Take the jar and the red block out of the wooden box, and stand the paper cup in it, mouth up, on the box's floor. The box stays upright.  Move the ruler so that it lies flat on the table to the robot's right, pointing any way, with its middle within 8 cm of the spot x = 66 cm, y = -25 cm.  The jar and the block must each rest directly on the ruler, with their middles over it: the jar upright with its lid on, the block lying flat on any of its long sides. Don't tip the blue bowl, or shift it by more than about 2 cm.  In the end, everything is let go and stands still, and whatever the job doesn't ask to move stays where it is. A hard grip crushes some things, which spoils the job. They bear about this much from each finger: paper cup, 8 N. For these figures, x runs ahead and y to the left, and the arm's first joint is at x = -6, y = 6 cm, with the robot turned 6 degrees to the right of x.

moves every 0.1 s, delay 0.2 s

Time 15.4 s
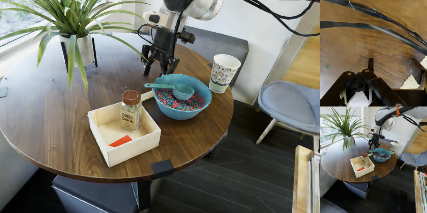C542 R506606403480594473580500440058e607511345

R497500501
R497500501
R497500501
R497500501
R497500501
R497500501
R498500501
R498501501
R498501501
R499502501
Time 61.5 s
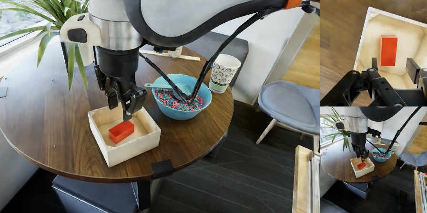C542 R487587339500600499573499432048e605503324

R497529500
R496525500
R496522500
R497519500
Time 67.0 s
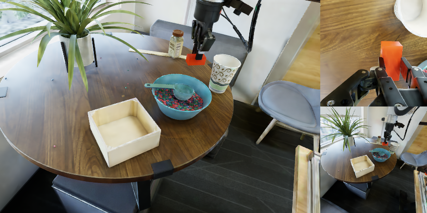C542 R541581409502600502519502402029e631490333

R499503532497504503490
R498504534496503503490
R498505536496503503490
R498506541497503503490
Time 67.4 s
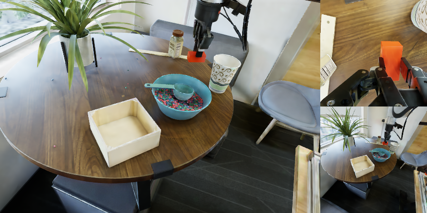C542 R544585419503600503513502401029e628492337

R498503533497502503490
R498505534497502503490
R498506536496503503490
R498507541496504503490
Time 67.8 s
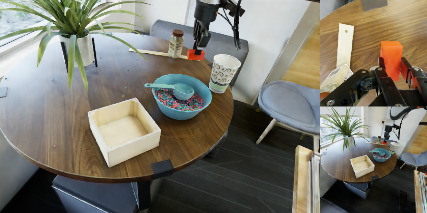C542 R545588430502600503508502400029e624497343

R498505533496503503490
R498507530496503503490
R497506525496504502490
R497505522496504502490
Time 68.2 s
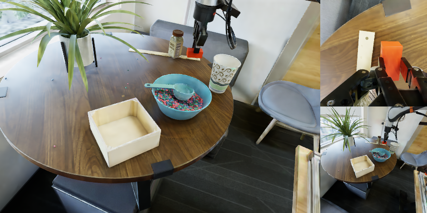C542 R547592441502600503503503400029e621502349

R497504519496505502490
R497502515496505502490
R497500511496505502490
R497499505495504502490
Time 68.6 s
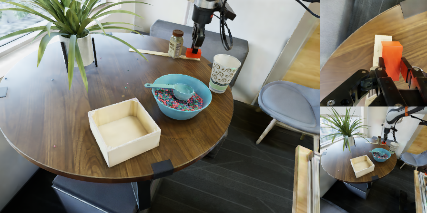C542 R547597449502600503499504400029e619506353

R497500501495503502490
R497500498495503502490
R497501497496503502490
R497503497496503502490
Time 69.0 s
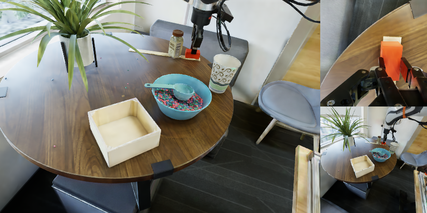C542 R547599452502600503496503400029e617509356

R497503497496502502490
R497503497496502502490
R497503497496502502490
R497503497496501502490
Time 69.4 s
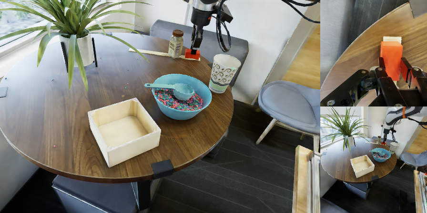C542 R547599452502600503494503400029e617509356

R497503497496501502490
R497503497496501502490
R498503497496501502490
R497502497496500501490
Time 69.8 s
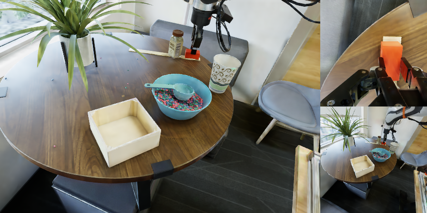C542 R547599452501600503493503400029e617509356

R497502497497500501490
R497502497497500501490
R498502497497500501490
R498502497497500501490
R498502497497500501518
R498502497497500501517
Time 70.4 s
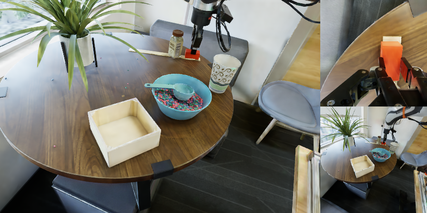C542 R547599452501600502493502400029e617510356

R498502497497500501517
R497500497497500501510
R498496499
R499492499
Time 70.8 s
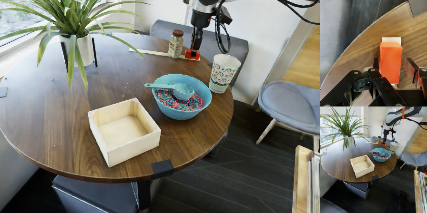C542 R547602452501600501492501400046e617510357

R500493499
R501495499
R501498498
R501500498
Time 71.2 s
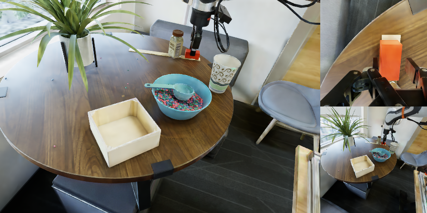C542 R546600452500600500492500400046e617511357

R501500498
hold
R500491498
R500482499
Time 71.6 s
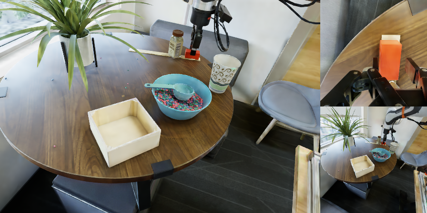C542 R546600452500600500492500400046e617511357

R501467496502504505500
R502455494504508509500
R508449483506512514500
R514449472508516516500
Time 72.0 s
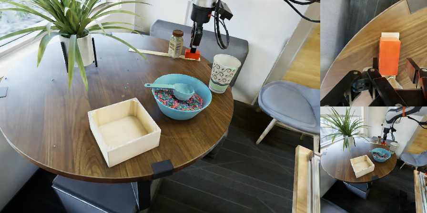C542 R546596452498600500492500400046e618509356

R520458460508516516540
R525467450507515515540
R524476447506513513539
R524482443506514514530
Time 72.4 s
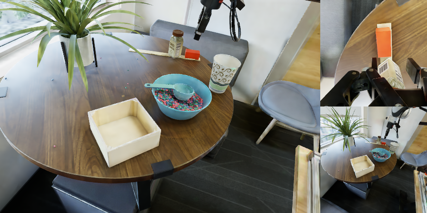C542 R547581450484598508480504402054e626498348

R524486442507515516521
R519492454506512512512
R521494452506512512500
R521494451507513514500
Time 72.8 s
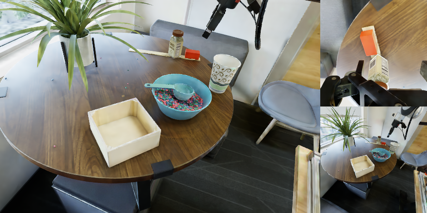C542 R552574438473595515467506406087e639488334

R518495457506512513500
R521496452506512513500
R522496449506512514500
R521496451506512513500
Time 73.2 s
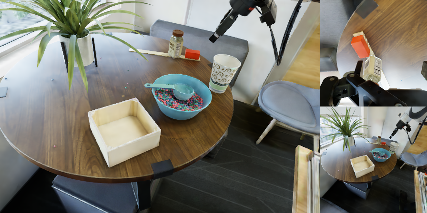C542 R557573428465591523457506410088e649483323

R522498447507512514500
R523499446507512514500
R525500445507512514500
R525501446506511513500
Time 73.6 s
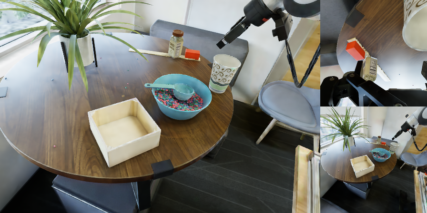C542 R561573417458585532447505416088e659482312

R525500451506510512500
R523500458505509510500
R521499466505507509500
R518499473504506507500
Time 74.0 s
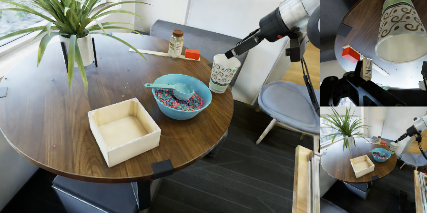C542 R566574404453578540439503421088e668483302

R515498480504505506500
R512498484504505505500
R510497486503505505500
R509498487503504504500
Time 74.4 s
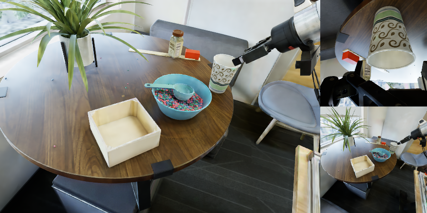C542 R570575397450575544435501424088e674485295

R509498488503504504500
R509497488503504504500
R509497489503504504500
R507497492503503504500
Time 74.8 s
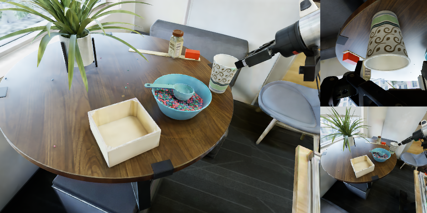C542 R571575394450574545433500426088e676486292

R506497494503502503500
R505497496503502503500
R504496496503502503500
R503496497502502503500
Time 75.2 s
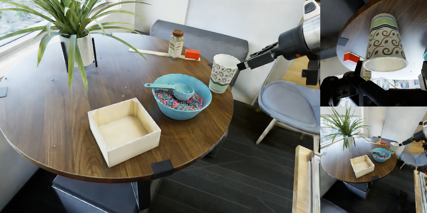C542 R573575392450573547432500426088e677487290

R503496496502502503500
R502497497
R502498497
R501499498
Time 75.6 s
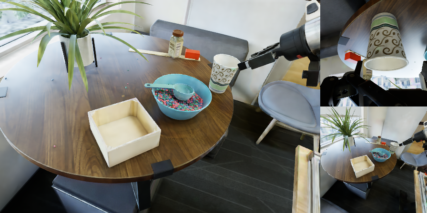C542 R573575392449571548431500427088e678487289

hold
hold
hold
hold
